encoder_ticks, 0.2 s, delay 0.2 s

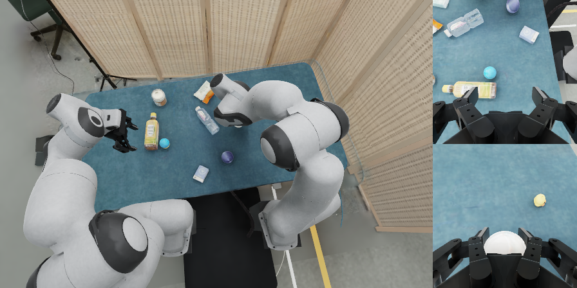R joints 23 19 -1 -125 -31 121 94, 479 -150 101, -9 -51 -85, -99 11 4, 47. L joints 4 -28 27 -150 -10 113 76, 325 366 260, 1 -40 -91, -100 -1 0, 85. Camera -37 44 1114, 35 -2 -94, -5 -100 0
2309,2259,2039,631,1700,3428,3115,47,2094,1725,2357,347,1940,3332,2911,85

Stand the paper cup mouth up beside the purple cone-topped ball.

2202,2140,2080,467,1954,3660,2853,48,1994,1768,2373,294,1741,3377,2952,85
